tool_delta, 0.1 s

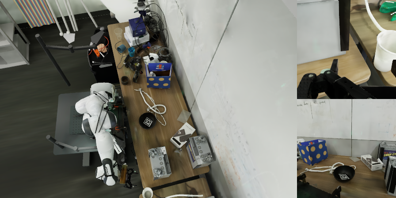R -90 1825 208, 85 51 -8, -9 -1 -100, 84. Camera 1980, 0 89 46, 100 0 0

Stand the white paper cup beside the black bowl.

R476538522493508506501
